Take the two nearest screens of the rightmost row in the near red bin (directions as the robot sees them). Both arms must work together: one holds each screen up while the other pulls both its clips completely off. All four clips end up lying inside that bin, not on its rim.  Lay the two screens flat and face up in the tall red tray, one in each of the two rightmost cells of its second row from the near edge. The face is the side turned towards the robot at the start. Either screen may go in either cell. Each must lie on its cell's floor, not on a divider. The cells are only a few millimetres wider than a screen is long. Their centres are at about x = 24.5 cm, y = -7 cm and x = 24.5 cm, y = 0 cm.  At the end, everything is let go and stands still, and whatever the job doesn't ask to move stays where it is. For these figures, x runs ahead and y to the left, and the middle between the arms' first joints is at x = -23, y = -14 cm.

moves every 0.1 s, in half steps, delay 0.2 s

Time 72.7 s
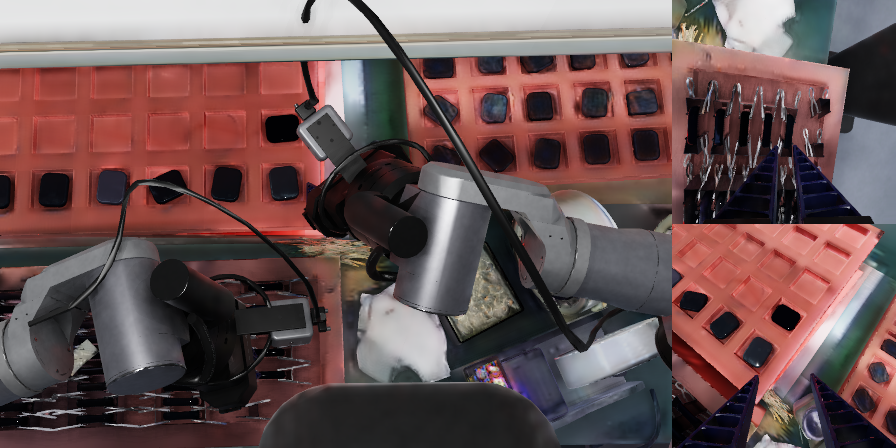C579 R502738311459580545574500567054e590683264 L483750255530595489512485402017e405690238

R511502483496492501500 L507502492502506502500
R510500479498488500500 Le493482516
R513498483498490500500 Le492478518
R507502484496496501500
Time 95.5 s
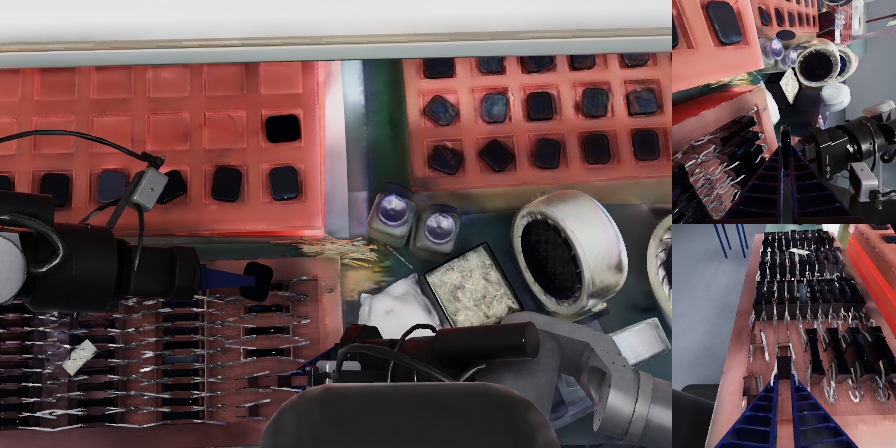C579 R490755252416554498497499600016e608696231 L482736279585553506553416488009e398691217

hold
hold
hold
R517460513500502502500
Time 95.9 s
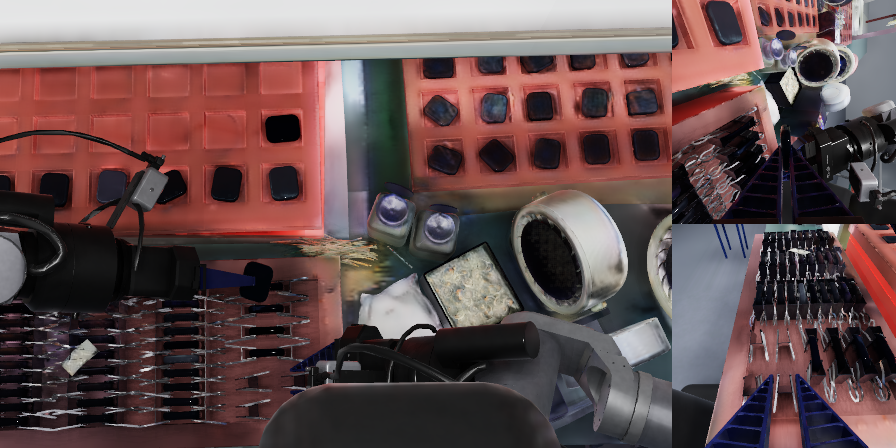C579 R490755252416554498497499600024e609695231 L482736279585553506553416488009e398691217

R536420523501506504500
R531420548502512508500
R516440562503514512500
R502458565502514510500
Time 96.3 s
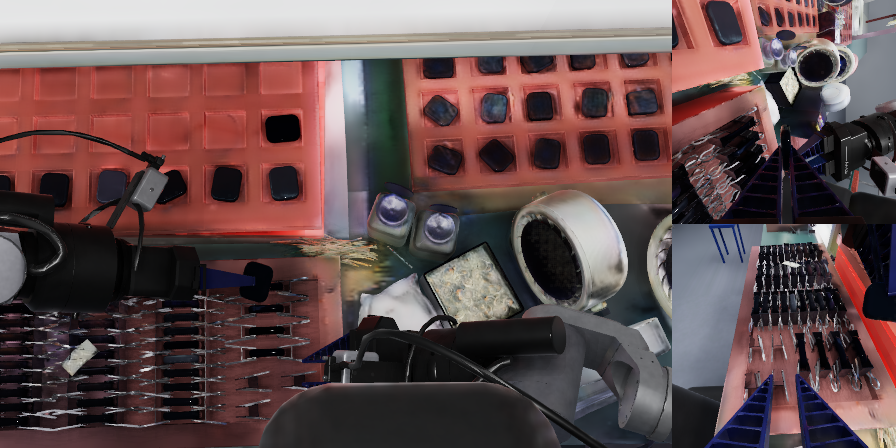C579 R495744257414552502502500600024e613690231 L482736279585553506553416488009e398691217

R492468559504514507500
R484472549502512508500
R484478538502510508500
R485482534501508506500
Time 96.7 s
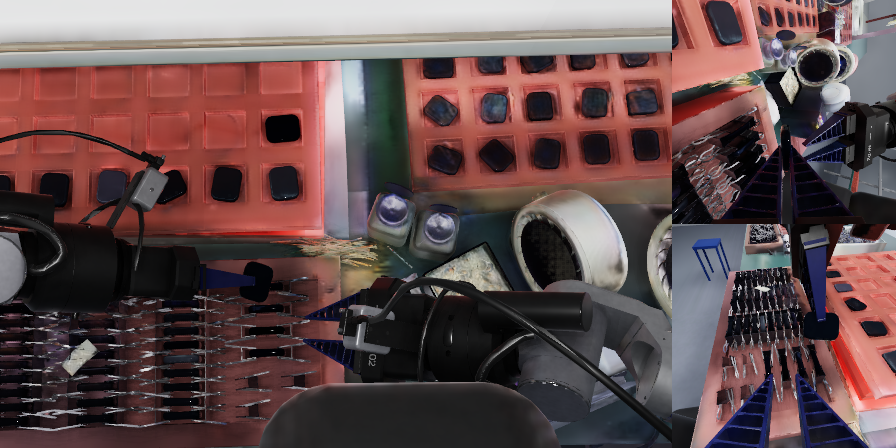C579 R494737268412546511512500599024e614688232 L482736279585553506553416488009e398691217

R486486530501508504500
R487488525501506504500
R488490519501506504500
R489494517501506504500
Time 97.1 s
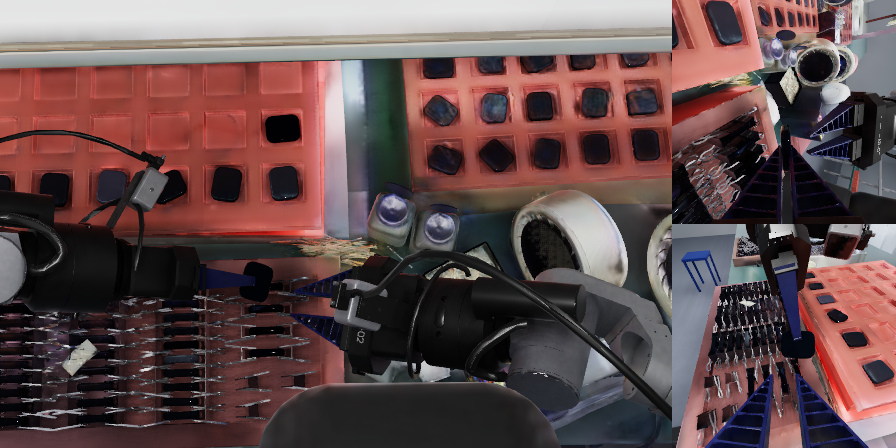C579 R491734274411542515517500599024e612691233 L482736279585553506553416488009e398691217

R488496513501504504500
R494500510
R493500508500504502500
R491502506
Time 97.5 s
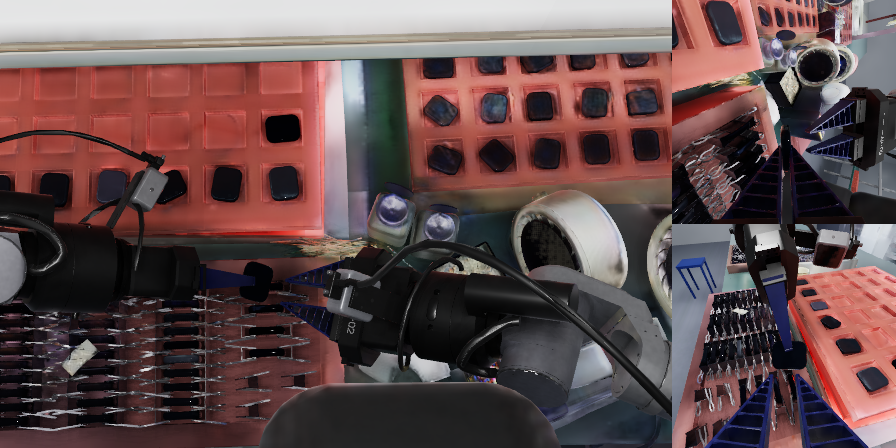C579 R489733276410540518520500598024e609694232 L482736279585553506553416488009e398691217

R491502504500504502500
R491504506e489518486
R491504504498504502500
R493504506501504504500
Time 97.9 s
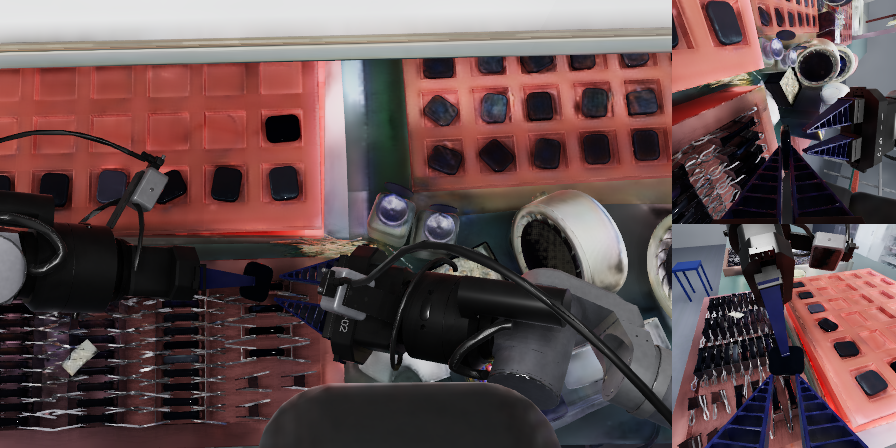C579 R487733277410539520522500598024e608696231 L482736279585553506553416488009e398691217

R497502503
hold
hold
hold
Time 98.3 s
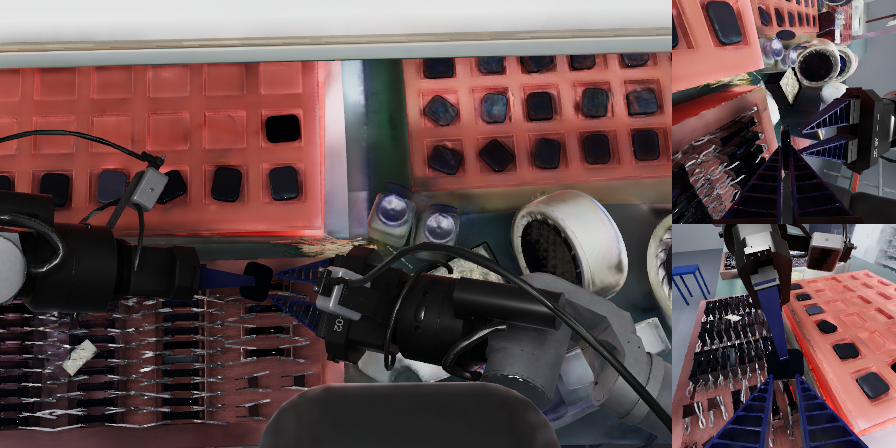C579 R486734278410537522524500597024e606698229 L482736279585553506553416488009e398691217

R494504501500500500534
R486506503500500500534
R485508505500500498521
R485506507500500498505
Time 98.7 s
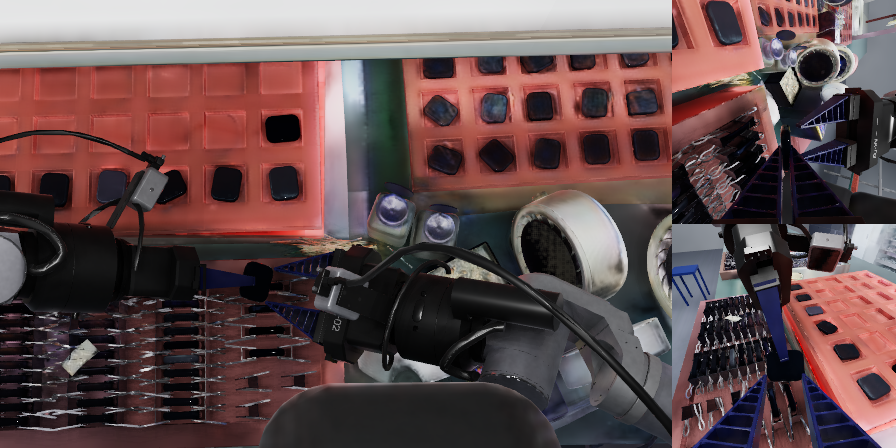C579 R485735278410537522524500597054e605699230 L482736279585553506553416488009e398691217

R493504504
R493504504
R491504504
R493502504
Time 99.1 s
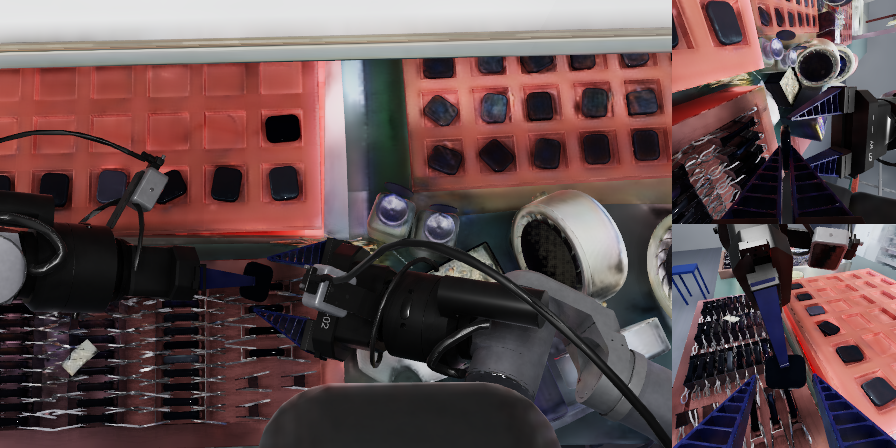C579 R482736278410538522524500597058e603701230 L482736279585553506553416488009e398691217

R493504504
R489506505
R491504504
R497502503
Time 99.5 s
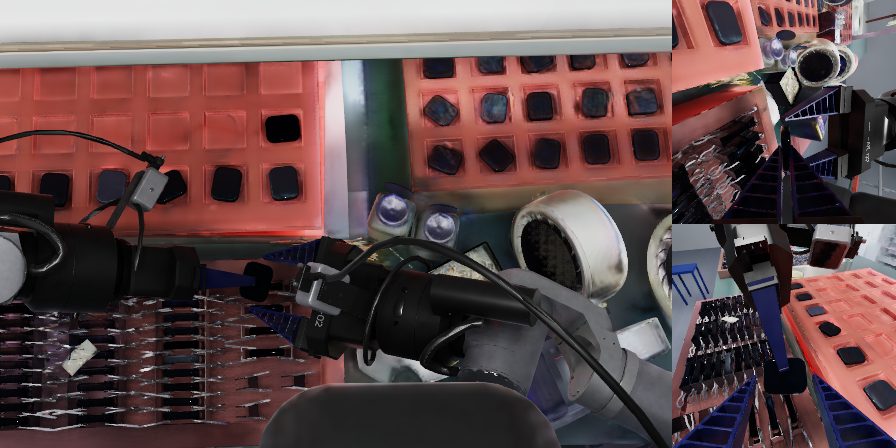C579 R480736279410538522524500597058e601702231 L482736279585553506553416488009e398691217

hold
hold
hold
R500500500502498500460
R500500500500498500460
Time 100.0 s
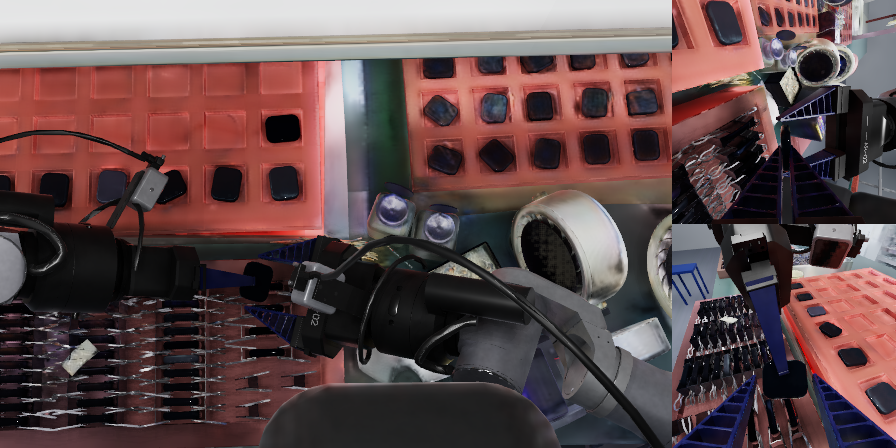C579 R480737279410538522524500597058e600702231 L482736279585553506553416488009e398691217

R500500502500500500460
R500500500500500500460
R500500500500500500460
R500500500500500500460
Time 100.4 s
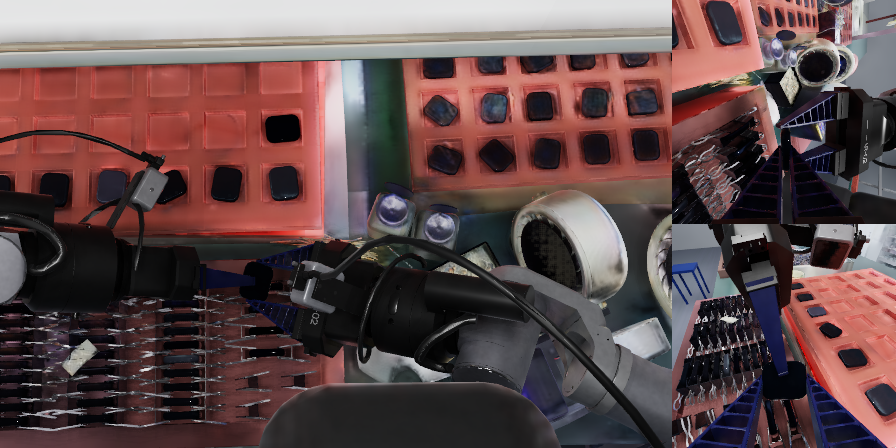C579 R480737279410538522523500597043e600702232 L482736279585553506553416488009e398691217

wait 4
L500500500500500500514
L500500500500500500508
L500500500500500500505
hold
hold
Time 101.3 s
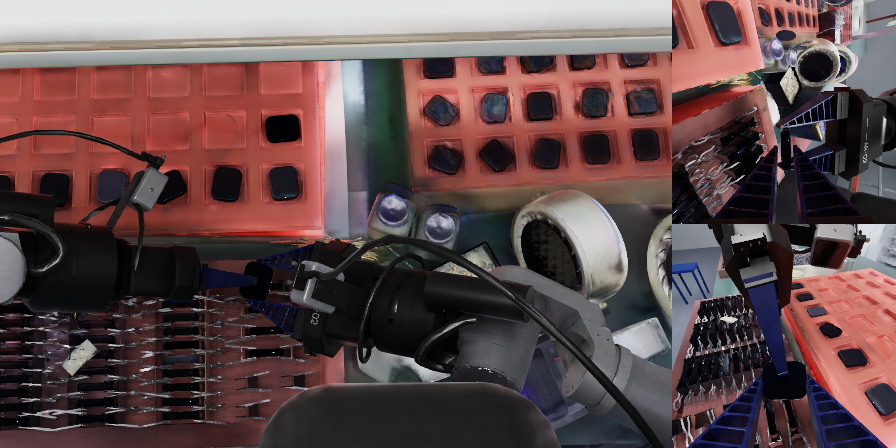C579 R480737279410538522523500597043e600702232 L482736279585553506553416488017e397691217

hold
L490494500
L482488500
L475486499
L477488497
L477486497
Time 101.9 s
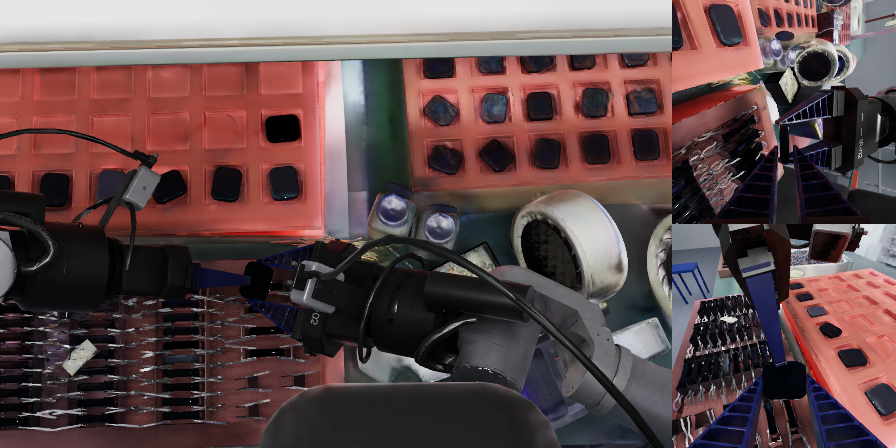C579 R480737279410538522523500597043e600702232 L479734279585553506553416488017e396689217

L478486495
L478486495
L478486495
L478484495
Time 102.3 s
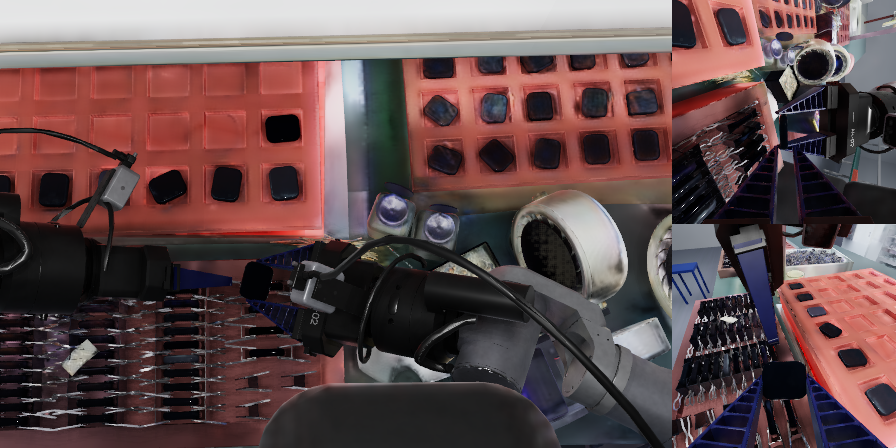C579 R480737279410538522523500597043e600702232 L474731278585553506553416488017e394687215

L480484492
L480486492
L480486492
L480484492
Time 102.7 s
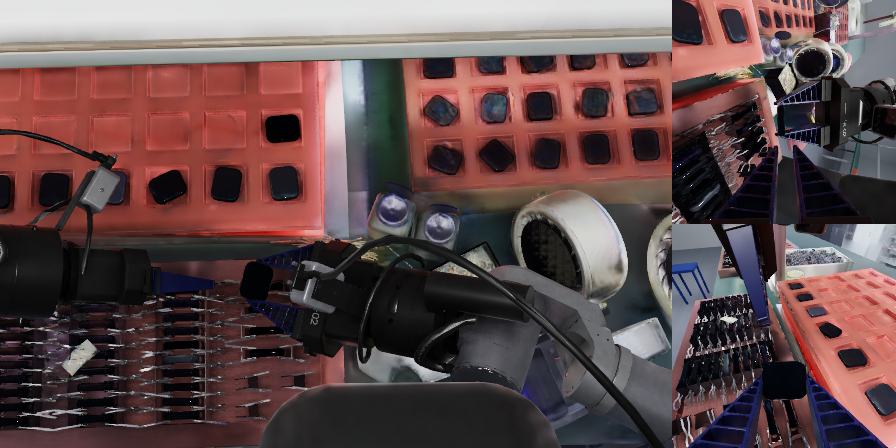C579 R480737279410538522523500597043e600702232 L470727277585553506553416488017e393684213

L478484493
L478486495
L480486494
L480486492
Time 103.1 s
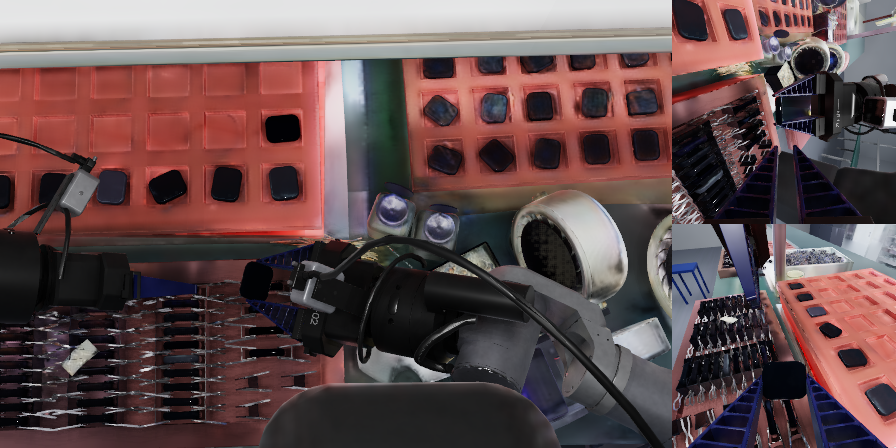C579 R480737279410538522523500597043e600702232 L466724275585553506553416487017e391681211

L478484493
L478484493
L480486494
L489492496
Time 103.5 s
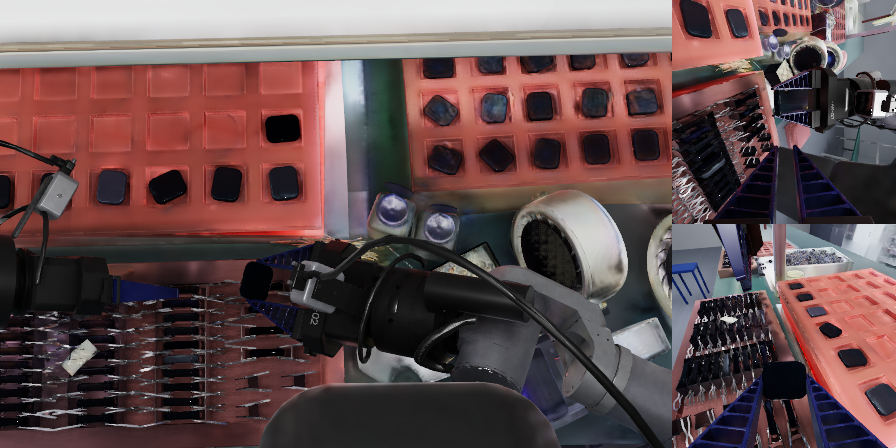C579 R480737279410538522523500597043e600702232 L462720274585553506553416487017e390679209

L496498499
hold
hold
R501502531496512493490
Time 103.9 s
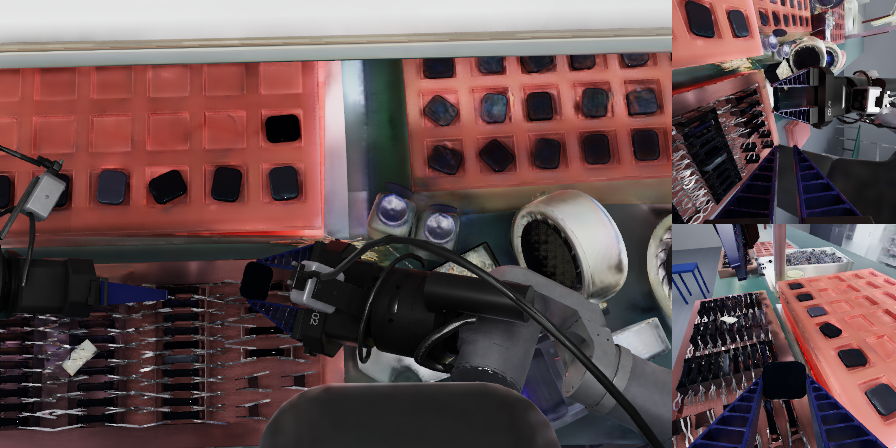C579 R480737279410538522523500597043e599703232 L461719273585553507553416488017e389678208

R501506561490522484490
R498498546494516489490
R499498549495518487490
R500504564492524481490
R497496550495516489490
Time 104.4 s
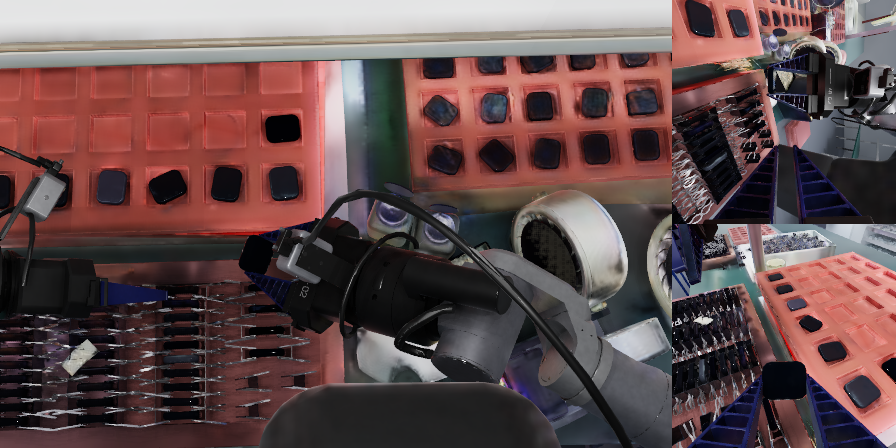C579 R480739289419550531537502593043e591706233 L460719273585553506553416488017e389678208

R499500549493518487490
R500506566490526482490
R494496548495516489490
R496502546494518489490
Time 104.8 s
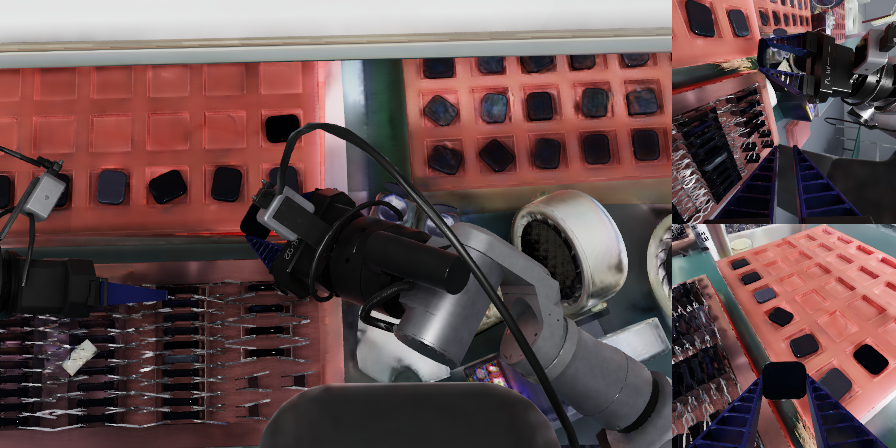C579 R480739301431560540552503586043e581708239 L460719273585553506553416488017e389678208

R495510562489528486490
R486504567490534490490
R487506562488536492490
R482508549489534496490e451472548
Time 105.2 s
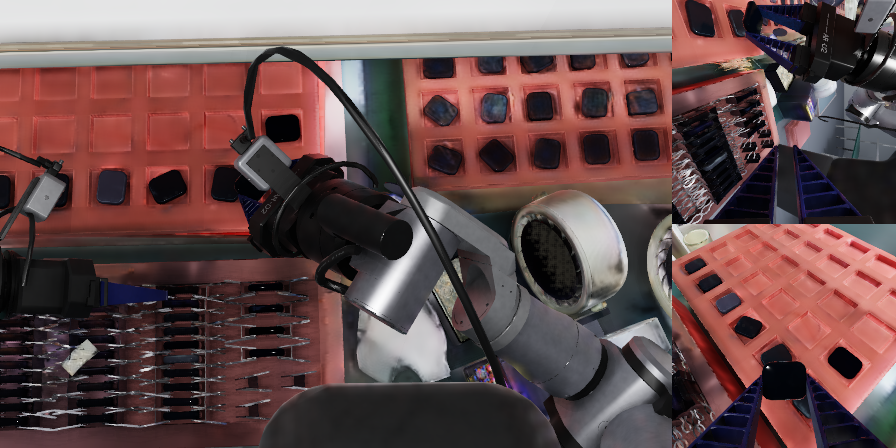C579 R479740312444568547567504574043e569707247 L460719273585553506553416488017e389678208

R480508547489536498490e457468548
R478512540492534500490
R474512532493534504490
R481514527493532504490e460476523
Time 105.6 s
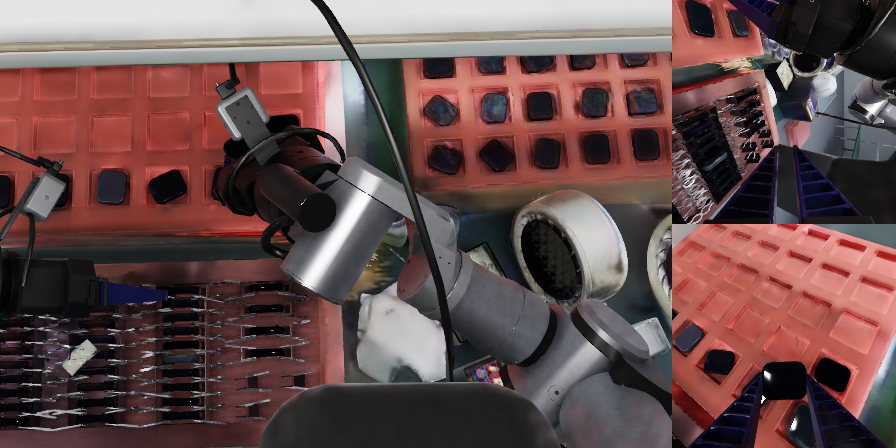C579 R475742322458573554584509553043e558703254 L460719273585553506553416488017e389678208

R491508514496518501490e490474531 Le500500500
R500500508e508480525 Le500500500
R497506513498512500490
R495504513498512500490e490482519 Le500500500
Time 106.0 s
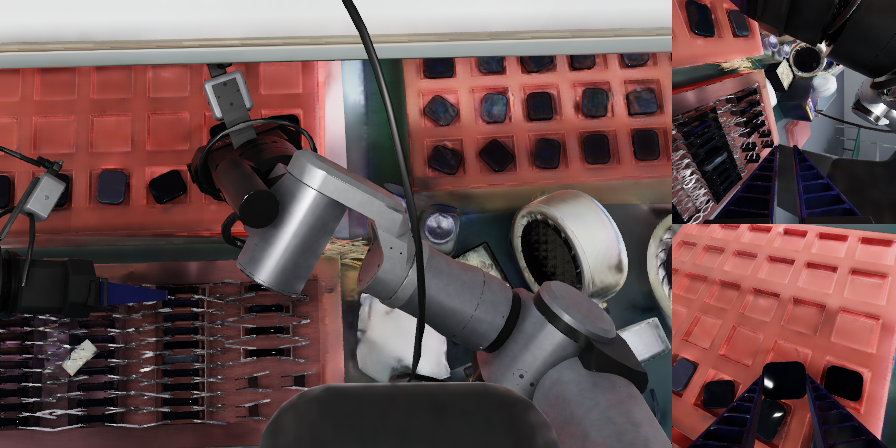C579 R472744324465574557591512540043e551699257 L460719273585553506553416488017e389678208

R490504510496510501490e486476521
R499502513500508498490e496480519 Le500500500
R499500504e502484518 Le500500500
R495504507498508500490
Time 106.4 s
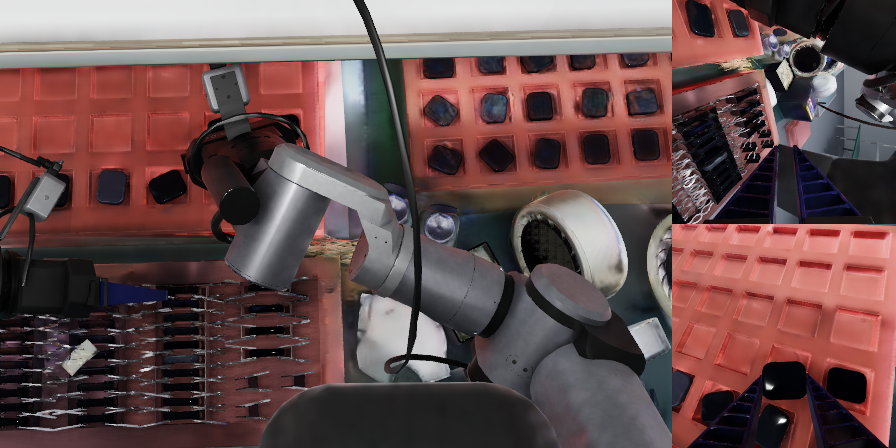C579 R471746326469576557594514532043e550696261 L460719273585553506553416488017e389678208

R498504511500508500490e493482516 Le500500500
R497500505e502480520 Le500500500
R502504510500504498490
R500504508e493480516 Le500500500
